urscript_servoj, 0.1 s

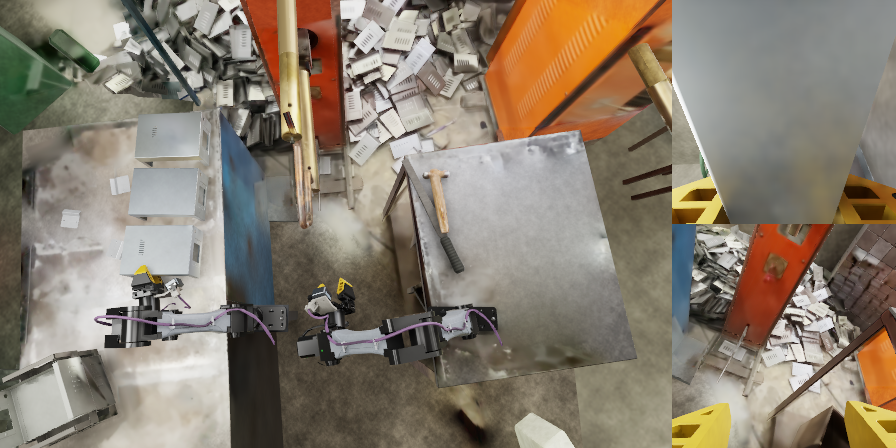R joints 100 123 78 -54 69 74, 95 68 73, 93 9 -35, 24 -88 41, 56. L joints 94 131 34 81 83 106, 144 634 41, 98 18 -3, -3 0 -100, 34. Camera 23 -6 1257, 21 5 -98, 0 -100 -5
servoj([1.7367, 2.1517, 1.3625, -0.9505, 1.2108, 1.2982]) # right
rq_move(102) # right
servoj([1.6334, 2.2778, 0.5914, 1.4170, 1.4481, 1.8468]) # left
rq_move(163) # left

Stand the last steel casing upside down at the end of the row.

servoj([1.6400, 2.3314, 0.6032, 1.4613, 1.4535, 1.8449]) # left
rq_move(255) # left
